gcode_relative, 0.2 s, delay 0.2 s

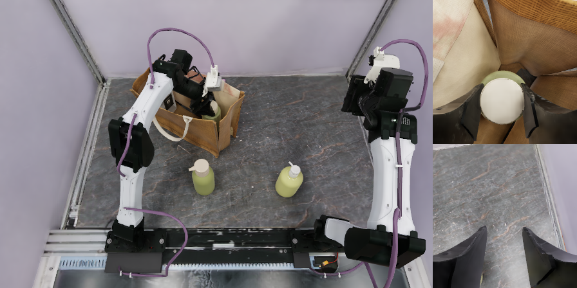R 332 -371 348, 85 -16 -50, -18 -98 0, 43. L 426 46 198, -6 -81 -59, -99 10 -5, 47. Camera -171 18 979, 50 2 -87, 0 -100 -2

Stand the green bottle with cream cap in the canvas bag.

T1 G91 G1 X0.0 Y0.0 Z0.0 A0.0 B0.0 C0.0 S44.3
T2 G91 G1 X-1.5 Y-1.3 Z-7.0 A0.3 B0.1 C-0.4 S1.4
